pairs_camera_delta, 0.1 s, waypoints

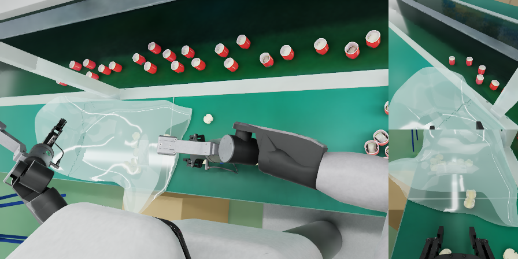R -16 61 944, -42 7 90, 12 -98 13, 42. L -422 7 1017, -13 -39 91, 64 -73 -22, 70. Camera 866, -49 -18 -85

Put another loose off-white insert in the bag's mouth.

R: position x=+26 y=+17 z=-13 rotation rx=-1.0 ry=+0.5 rz=-1.8 grip=+1 | L: position x=+0 y=-1 z=+0 rotation rx=+0.0 ry=+0.2 rz=+0.5
